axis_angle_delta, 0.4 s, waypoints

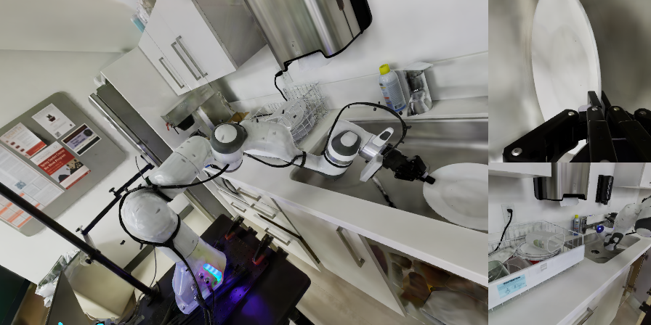R 667 -412 -77, 0 -75 -66, 0 66 -75, 5. Camera 82 -744 615, 31 85 -43, 66 -51 -55

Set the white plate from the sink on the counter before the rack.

position: -4.2 8.1 12.9; rotation: -0.99 0.07 -0.10 12.1; gripper: 0.0
